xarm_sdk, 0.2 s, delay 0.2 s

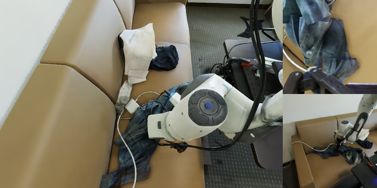R 490 223 226, 8 2 -100, -76 65 -5, 89. Camera 568 312 789, 5 -44 -89, -100 -9 -1
arm.set_servo_cartesian([490.1, 222.7, 226.1, -177.4, 3.9, -130.3])
arm.set_gripper_position(846)

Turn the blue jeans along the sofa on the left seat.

arm.set_servo_cartesian([517.6, 340.6, 189.1, -177.1, 7.1, -159.5])
arm.set_gripper_position(849)
